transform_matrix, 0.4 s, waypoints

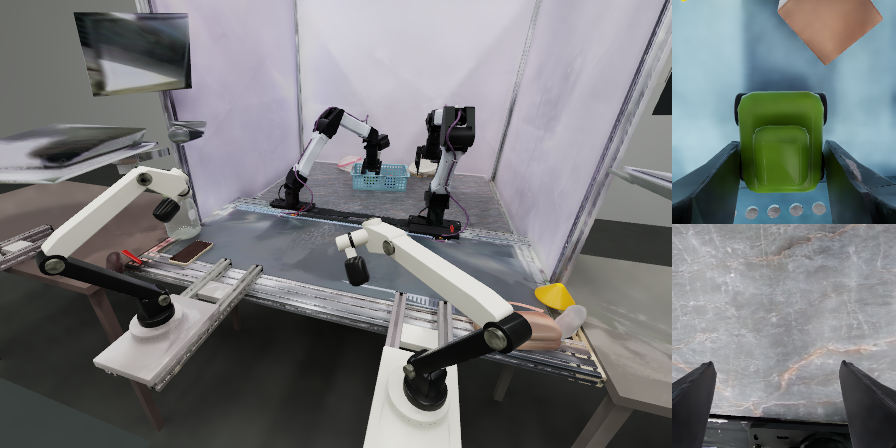R 217 -252 141, 36 7 -93, 2 -100 -7, 74. L 365 23 27, 32 3 -95, 5 -100 -1, 46. Camera -1119 -234 550, 85 25 -46, 29 -96 0
right matrix: 0.934 0.015 0.357 0.217 -0.011 -0.997 0.072 -0.252 0.357 -0.071 -0.931 0.141; gripper: 0.074
left matrix: 0.944 0.052 0.325 0.365 0.045 -0.999 0.028 0.023 0.326 -0.012 -0.945 0.027; gripper: 0.046

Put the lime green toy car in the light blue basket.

right matrix: 0.934 0.015 0.356 0.217 -0.011 -0.997 0.071 -0.252 0.356 -0.071 -0.932 0.141; gripper: 0.075
left matrix: 0.943 0.047 0.330 0.366 0.041 -0.999 0.025 0.024 0.331 -0.010 -0.944 0.028; gripper: 0.001
